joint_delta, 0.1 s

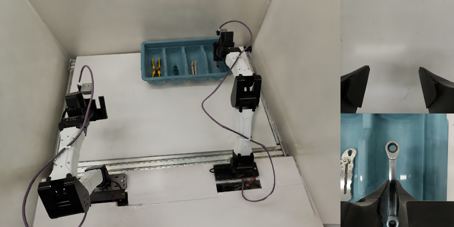R joints -1 139 122 -25 -1 -1, 631 -319 109, 75 0 -66, 0 -100 0, 11. L joints 6 60 45 -28 3 2, 296 327 164, 73 2 -68, 2 -100 0, 84. Camera -179 10 979, 47 -3 -88, -9 -100 -1

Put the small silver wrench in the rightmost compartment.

R496556464587501499489 L500500500500500500501
